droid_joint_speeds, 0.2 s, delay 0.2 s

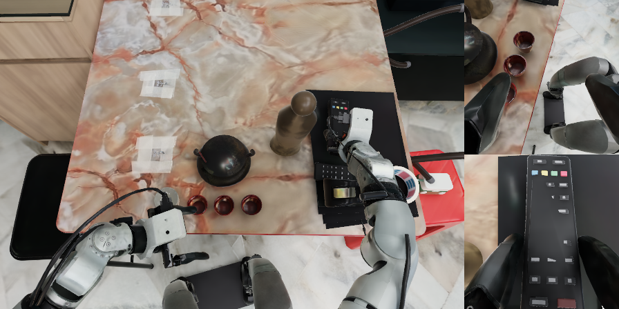R joints -55 -62 57 55 94 28 -1, 385 -381 383, 63 -21 -75, -35 -94 -3, 49. L joints -56 63 -43 -25 -51 45 -49, 232 13 469, -1 -77 -64, -100 0 1, 74. Camera 144 -33 1080, 35 -9 -93, -25 -97 0

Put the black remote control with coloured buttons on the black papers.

[0.06, 0.07, 0.01, 0.09, -0.03, -0.12, 0.07, 0.91, 0.00, 0.00, 0.00, 0.00, 0.00, 0.00, 0.00, 0.00]
